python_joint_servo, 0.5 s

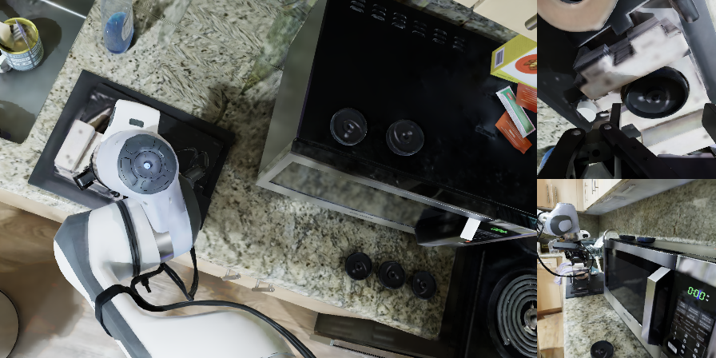R joints 8 26 14 -102 -2 146 -12, 684 269 112, 27 19 -95, -56 83 1, 74. Camera 452 208 1006, 21 -25 -95, -5 -97 24
arm.servo_j([0.140, 0.454, 0.240, -1.772, -0.027, 2.545, -0.210])
arm.gripper.move(0.074)

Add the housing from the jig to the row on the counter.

arm.servo_j([0.154, 0.497, 0.227, -1.776, -0.046, 2.610, -0.201])
